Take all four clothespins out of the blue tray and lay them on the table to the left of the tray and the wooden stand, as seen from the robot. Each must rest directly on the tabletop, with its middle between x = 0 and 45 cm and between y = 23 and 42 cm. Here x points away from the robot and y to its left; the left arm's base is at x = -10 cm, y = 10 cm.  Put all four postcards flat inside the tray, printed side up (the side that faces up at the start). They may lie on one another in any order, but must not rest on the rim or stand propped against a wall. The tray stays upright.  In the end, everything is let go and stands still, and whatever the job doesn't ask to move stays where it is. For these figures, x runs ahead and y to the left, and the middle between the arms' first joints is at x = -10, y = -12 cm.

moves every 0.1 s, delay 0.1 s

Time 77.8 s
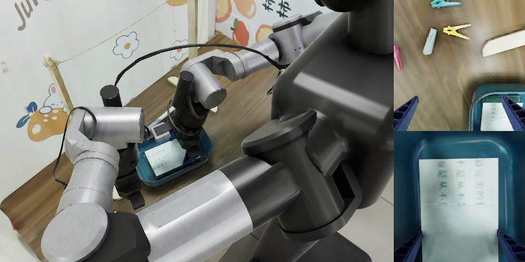C557 R483726375469594483453500588093e560648413 L457699332492600495451500587103e470609272

R501505504501501499506
R500501502
hold
hold
hold
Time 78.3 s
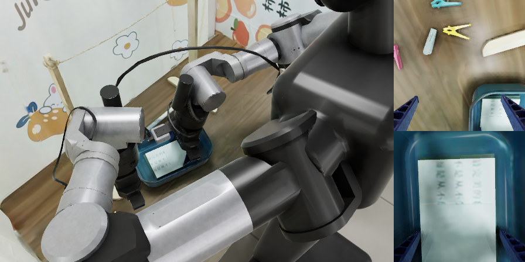C557 R483728376470594484453500588098e560648414 L457699332492600495451500587103e470609272

R505485504
R509470507501499499500
R522463521502499497505
R535462530503500495505
R545466539504501494500
R547468538503499494500
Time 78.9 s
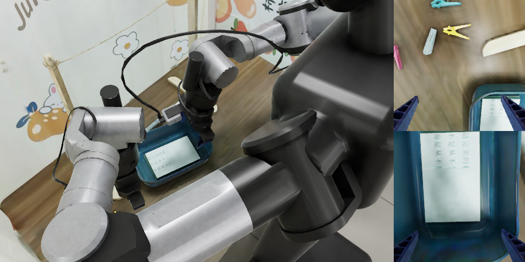C557 R496713386476596488453500588103e565643425 L457699332492600495451500587103e470609272

R547472537503500494500
R543474535503500495500
R533481526502500496500
R525486521502500497500e515479520
R513493509e507484513
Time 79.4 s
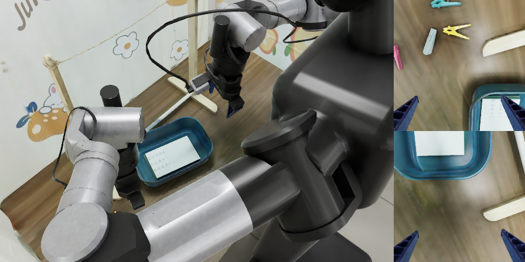C557 R516701403486599492453500588103e577637439 L457699332492600495451500587103e470609272

R502497505
hold
hold
hold
hold
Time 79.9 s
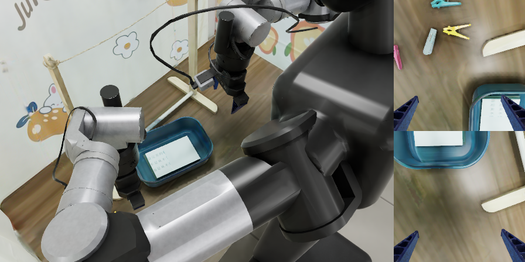C557 R518699405486599493453499588103e578633442 L457699332492600495451500587103e470609272

hold
hold
hold
hold
hold
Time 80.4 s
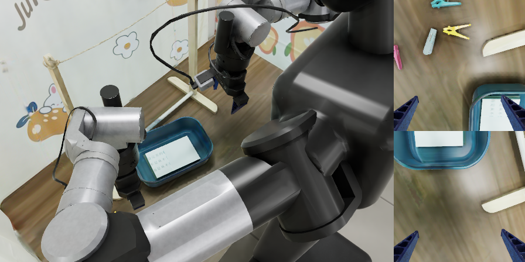C557 R518699405486599493453500588103e578633442 L457699332492600495451500587103e470609272

hold
hold
hold
hold
hold
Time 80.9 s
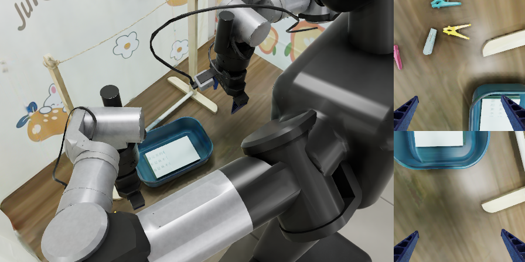C557 R518699405486599493453500588103e578633442 L457699332492600495451500587103e470609272

done
